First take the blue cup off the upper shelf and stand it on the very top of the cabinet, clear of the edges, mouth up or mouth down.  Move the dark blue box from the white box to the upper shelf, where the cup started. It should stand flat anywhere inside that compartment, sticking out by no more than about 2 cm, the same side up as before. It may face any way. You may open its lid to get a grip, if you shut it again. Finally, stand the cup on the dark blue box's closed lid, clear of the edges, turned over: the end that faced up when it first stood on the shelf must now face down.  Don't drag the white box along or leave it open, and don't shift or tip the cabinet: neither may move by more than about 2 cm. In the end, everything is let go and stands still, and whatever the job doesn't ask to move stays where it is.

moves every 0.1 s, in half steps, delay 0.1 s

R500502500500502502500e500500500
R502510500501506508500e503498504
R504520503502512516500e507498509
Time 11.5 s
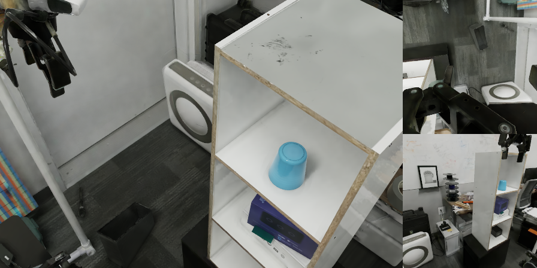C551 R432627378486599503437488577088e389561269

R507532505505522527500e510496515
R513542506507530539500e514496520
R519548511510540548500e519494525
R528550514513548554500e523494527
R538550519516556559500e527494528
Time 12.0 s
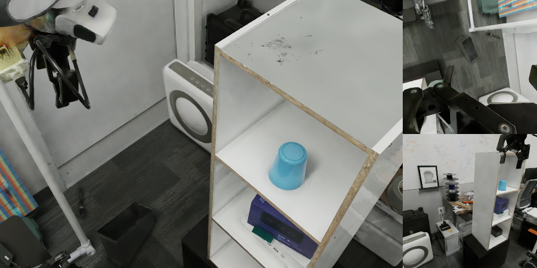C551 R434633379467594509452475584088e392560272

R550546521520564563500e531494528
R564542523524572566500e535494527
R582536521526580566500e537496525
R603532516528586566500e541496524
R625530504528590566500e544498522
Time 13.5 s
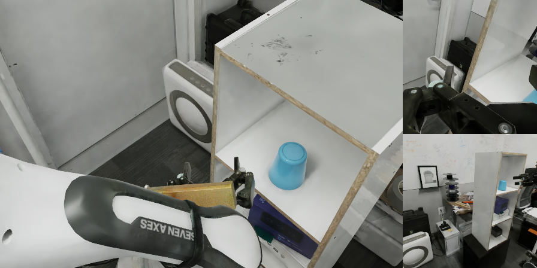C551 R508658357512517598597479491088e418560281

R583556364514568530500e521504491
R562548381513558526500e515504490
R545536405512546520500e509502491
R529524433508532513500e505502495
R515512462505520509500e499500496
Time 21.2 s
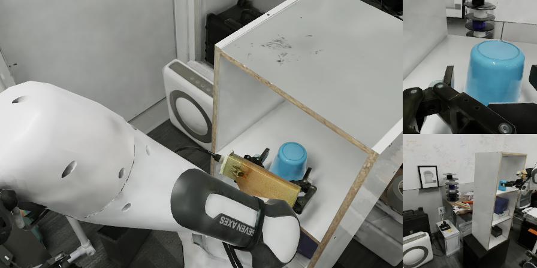C551 R546672371551516584586500448088e441569294

R517518522
R517518520
R516518516
R512516514
R511516511
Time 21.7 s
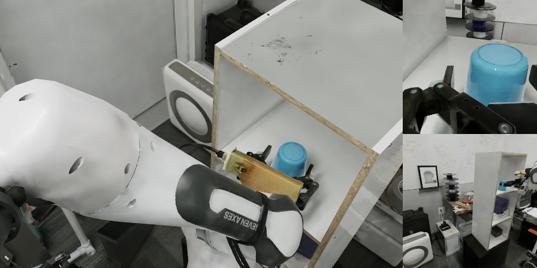C551 R547672373551516584586499448088e442570295

R511516511
R509514509
R507512507
R503506504
hold
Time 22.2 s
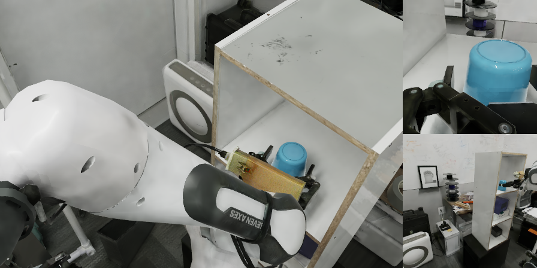C551 R548674375551517585586500449088e444571296

hold
R498496498
R498496498
R498496498
R498496498
R498496498
R498496498
R498496498
R498496498
R498496498498500502460
R498496498498500502460
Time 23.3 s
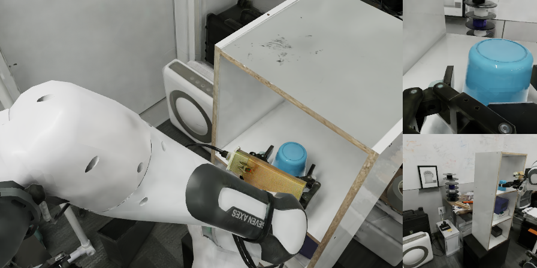C551 R548674375551517585586500449088e445572297

R498496500500500500460
R496496501500500500460
R496500501500500502460
R496500501500500502460
R496500499500500502460
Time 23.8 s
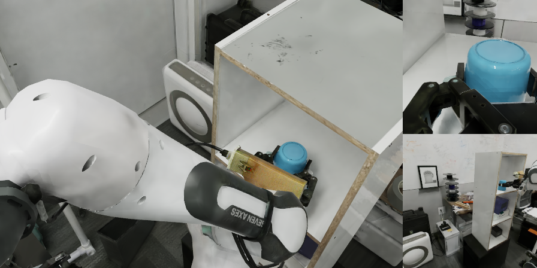C551 R549674375551518584586499448066e444571296

hold
hold
hold
hold
R496496497
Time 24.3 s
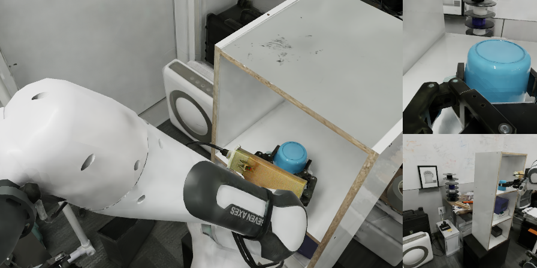C551 R548674375551518584585500448066e444571296

R496492497
R491482491
R488476484
R485470478
R482468471
R482474471
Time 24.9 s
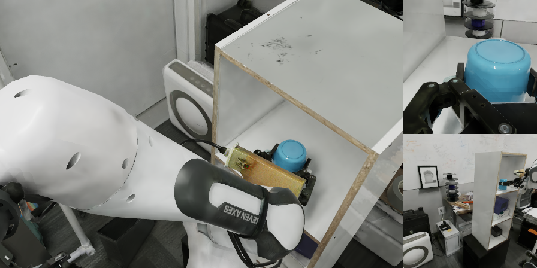C551 R547671374552518584585500447066e441570295

R484480472
R489490476
R494496483
R498500488
R499502490
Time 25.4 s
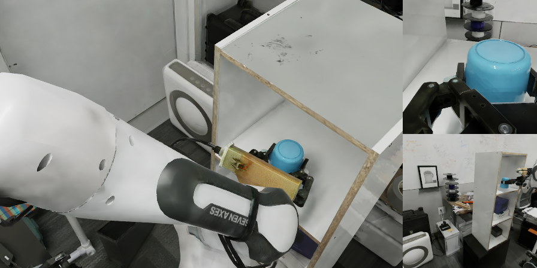C551 R545667371552518583585500447066e437567293

R501502490
R501502490
R503500492
R503498494
hold
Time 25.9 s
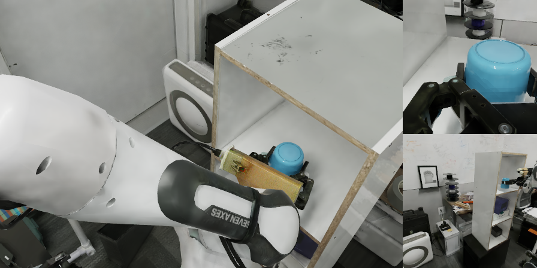C551 R545668370551519584585500448066e437567293

R500496502
R499496504
hold
hold
hold
